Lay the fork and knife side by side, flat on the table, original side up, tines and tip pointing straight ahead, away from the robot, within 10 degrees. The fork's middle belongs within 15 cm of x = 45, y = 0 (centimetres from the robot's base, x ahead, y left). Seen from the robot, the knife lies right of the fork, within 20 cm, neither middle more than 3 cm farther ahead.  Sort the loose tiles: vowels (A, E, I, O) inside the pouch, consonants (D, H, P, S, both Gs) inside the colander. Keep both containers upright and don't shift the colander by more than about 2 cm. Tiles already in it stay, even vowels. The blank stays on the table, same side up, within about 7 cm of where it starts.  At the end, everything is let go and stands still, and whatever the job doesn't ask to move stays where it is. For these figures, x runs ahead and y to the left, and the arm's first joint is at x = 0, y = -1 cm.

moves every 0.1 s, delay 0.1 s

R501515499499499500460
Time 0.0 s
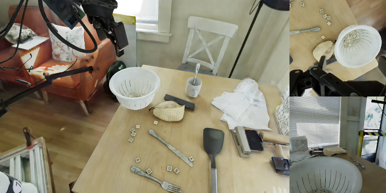C544 R475556361503597525437483576088e373496277

R502530498498497500460
R503543497497496500460
R503538498497496500460
R504539497497495499465
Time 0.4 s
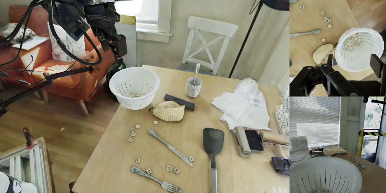C544 R475565360501597523436483575055e375496278

R505540497496495499475
R505544496496494498484
R504536497496495498494
R504538497496495498500
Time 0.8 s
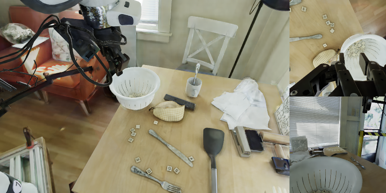C544 R476576359500598520434485574030e377495280

R504540497496494499500
R504544496496494499500
R504536497497494499500
R504538497497494498500
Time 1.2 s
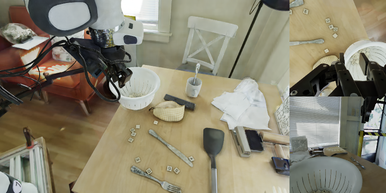C544 R476588359499599517432487572030e380495282

R505540497497494498500
R505545497496494498500
R504537497496495499500
R504538497496494499500
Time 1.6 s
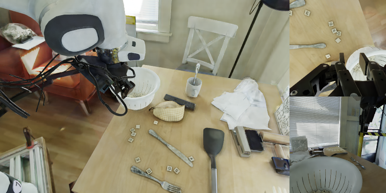C544 R477600358499599514429489570030e384495285

R505540498496494498500
R505545498496494498500
R504537498497494498500
R504539498497494499500
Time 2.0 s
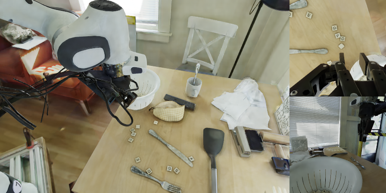C544 R478612357498599510427492568030e390495289

R505540498497494499500
R505545498496494499500
R505538498497494499500
R505539499496494499500
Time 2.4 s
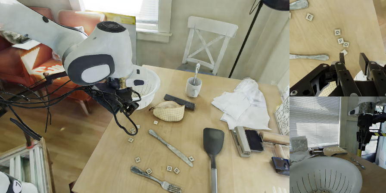C544 R478624356498600507424494565030e397496294

R505541499496494498500
R505542499496494498500
R504538499497494499500
R504533500498495499500
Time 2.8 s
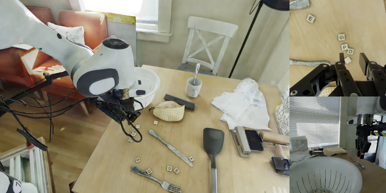C544 R479636355498600503422497562030e404498300

R505527500498495499500
R505521500498496498500
R505517501499496499500
R505513501499497499500
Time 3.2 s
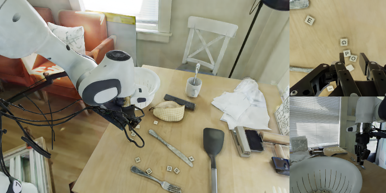C544 R479645354498600501420498560030e409500304

R505511502499497499500
R506510502499497499500
R506510502499497499500
R506510502499497499500
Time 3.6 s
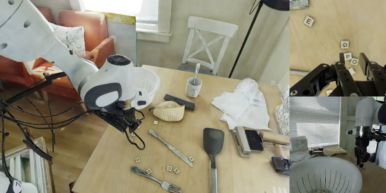C544 R479648354498600500419499559030e412502306

R506508502499497499500
R506505502
R506502503
R506500503
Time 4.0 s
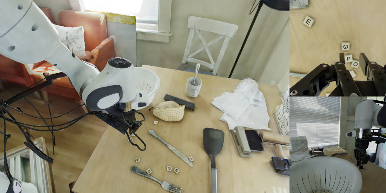C544 R479651354498600499419499558030e414502307

R505499503
R504500502
R503500501
hold
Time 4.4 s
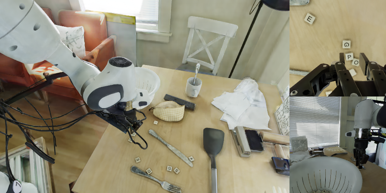C544 R480650354499600499418500557030e414503307

hold
hold
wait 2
R499515498
R499527498
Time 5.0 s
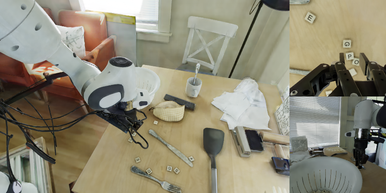C544 R480651355499600499418500557030e415503308

R498529497
R497531497
R498528498
R499524499
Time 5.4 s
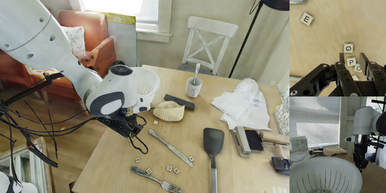C544 R480659354499600499418500557030e419506311

R500520499
R501516500
R501513500
R501511500
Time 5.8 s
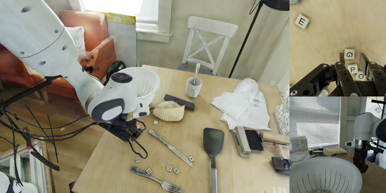C544 R480665354499600499417500556030e423509314

R501510500
R501509500
R501509500
R501508500
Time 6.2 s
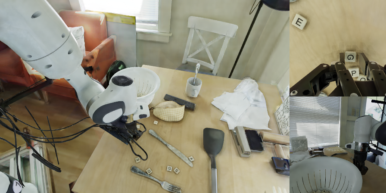C544 R480668354499600499417500556030e425511315

R501505500
R501503500
hold
hold
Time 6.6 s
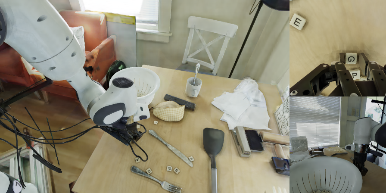C544 R480669354499600499417500556030e426512316

hold
hold
R500500499501501500470
R500500500501501500470
R500500499501501500474
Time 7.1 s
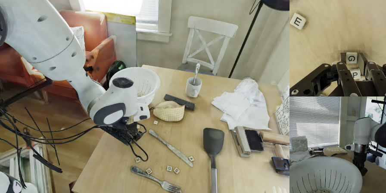C544 R480669354499600499417500556022e426512316

R499500499500501500483
R499500499500501500483
R498500500500501500483
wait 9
R498494500
R498488500
R497465506
R496442512
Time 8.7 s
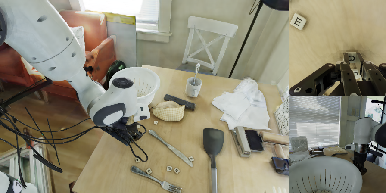C544 R480669354500600499418500557017e424510315

R494423521
R492412526
R493432519
R493435522
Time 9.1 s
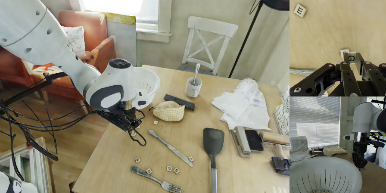C544 R479652361500600500418500557017e415504311

R494438525
R496439539
R498438551
R500452554
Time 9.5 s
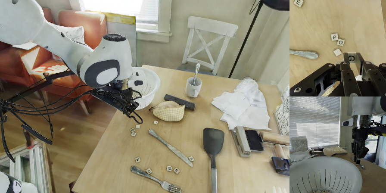C544 R477635370500600500418500557017e407500306

R503467553
R506480544
R509498542
R512511543
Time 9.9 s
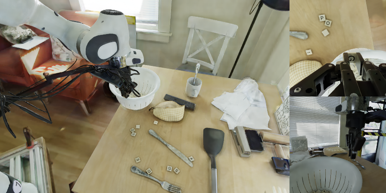C544 R476624385501600501418500557017e406500308

R512516538
R512525535497500501490
R513531533
R515535533
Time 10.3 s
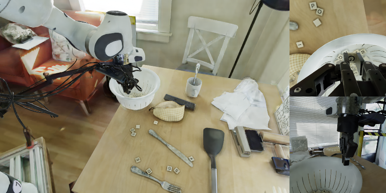C544 R477630395499600501418499557017e411504315

R515529527
R515532526
R515533525
R515530522
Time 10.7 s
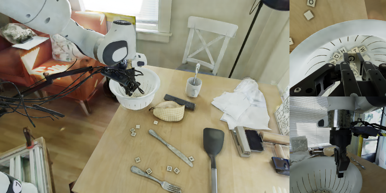C544 R478641402498600500418498557017e417511324

R514530520
R514527517
R513523514
R512515511
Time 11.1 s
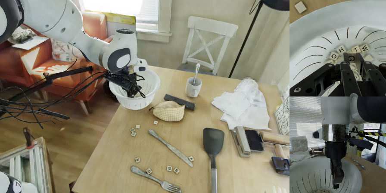C544 R479649406498600500418498557017e421516329

R512512509
R511509508
R511509507
R510509506
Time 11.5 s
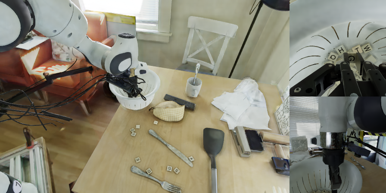C544 R479654407498600500418498557017e423519331

R510509506
R510506505
R510506505
R510506505
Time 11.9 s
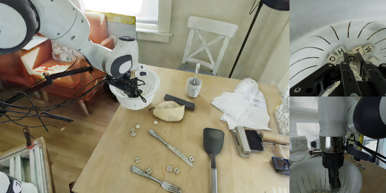C544 R480657407498600500418498557017e424521332

R510504505
R510503505
R510501504499500498514
R510500504499500498513
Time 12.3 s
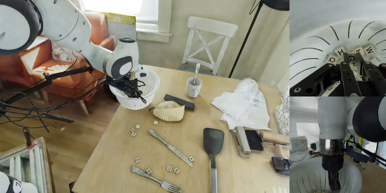C544 R480658408498600500418498557017e424522333

R510499504499500498513
R510499504499500498505
R508499503
R505500501
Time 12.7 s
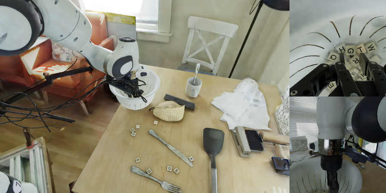C544 R481658409499600500418500557030e424522333

R503500499
R501500498
R499499498
R498499499
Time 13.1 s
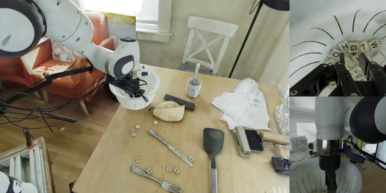C544 R483658409500600499418501558030e425523334

R497499500
R498499500
hold
hold
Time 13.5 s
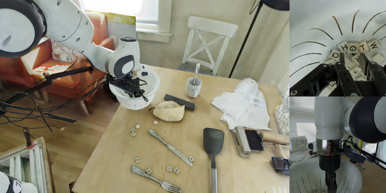C544 R482658409499600499418500557030e425523334

hold
R500493499
R500487499
R505464493500498500500
R510442487500497500500
R517427478501494500500
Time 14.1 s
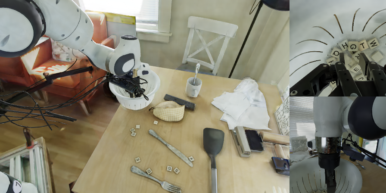C544 R483655409499600498418500558030e425521332

R521420471501492500500
R525428461501491500500
R527438454501490501500
R525460452501491501500
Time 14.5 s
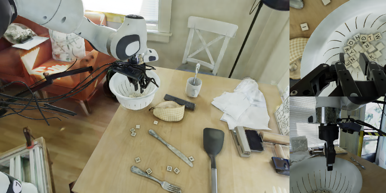C544 R492633401500600498416501554030e422513323

R522477453501491501500
R518489456501492502500
R510495468501493502500
R510504470502493501500
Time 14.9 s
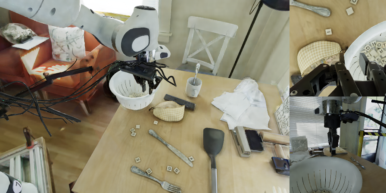C544 R503625386500600497413502549030e421509316

R512510470502493501500
R512512472503494501500
R514522475503494500500
R514531480504494500500
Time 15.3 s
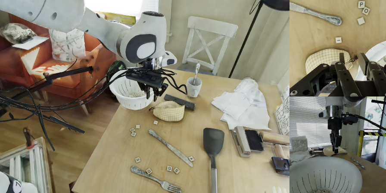C544 R506627378499600496411501546030e423509314

R515540483504493500500
R512535489504494500500
R511538494503494500500
R510539498503494500500
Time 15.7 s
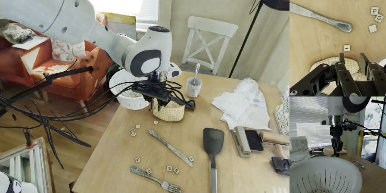C544 R510637372499600496409501542030e427512314

R510540500503494500500
R511538500503495499500
R511533504503495499500
R510527507503495499500
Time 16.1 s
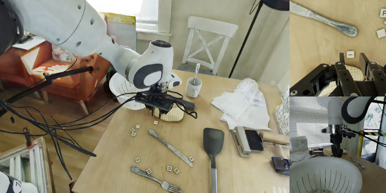C544 R511649371498600496408500539030e432516316

R509521509503496499500
R508517509503496499500
R507514509503496499500
R506513509503496499500
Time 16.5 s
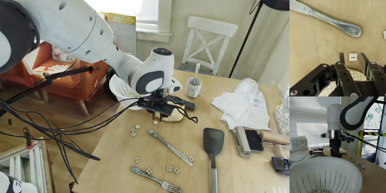C544 R512654371498600497407499537030e435520318

R505512509503496498500
R505512509503497498500
R504511509503497499500
R504509508502497499500
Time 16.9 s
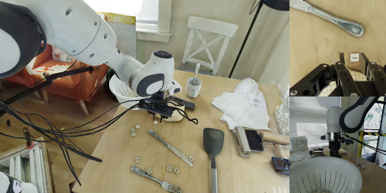C544 R513656372498600497407500536030e436521319

R504506508502497499500
R504504507502497499500
R503503506502497499500
R503502506502497499500
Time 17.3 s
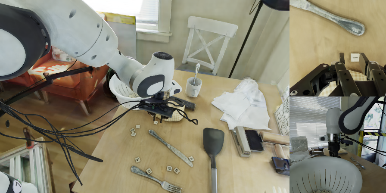C544 R513658373498600497407499536030e436522320

R502502505502497499500
R502502505502498499500
R502502503
R502501501
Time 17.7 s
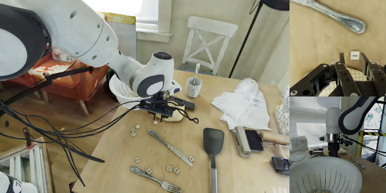C544 R513658374499600498406500534030e437522320

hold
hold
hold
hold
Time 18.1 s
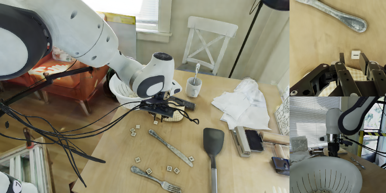C544 R514658374499600499406500534030e437523321

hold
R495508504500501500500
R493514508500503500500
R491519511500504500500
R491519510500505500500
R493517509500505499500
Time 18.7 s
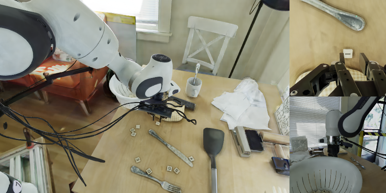C544 R512662377499600499406499534030e437524322

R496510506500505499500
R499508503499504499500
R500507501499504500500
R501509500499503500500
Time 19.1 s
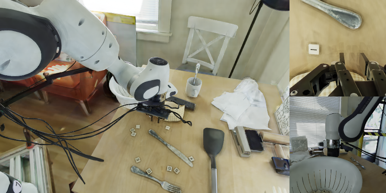C544 R511666378499600499406500535030e438526324

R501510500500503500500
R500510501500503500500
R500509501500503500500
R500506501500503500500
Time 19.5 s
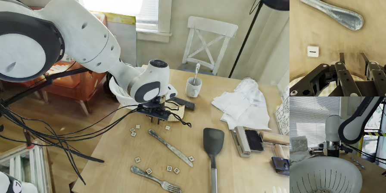C544 R511668378499600499406500535030e438527325

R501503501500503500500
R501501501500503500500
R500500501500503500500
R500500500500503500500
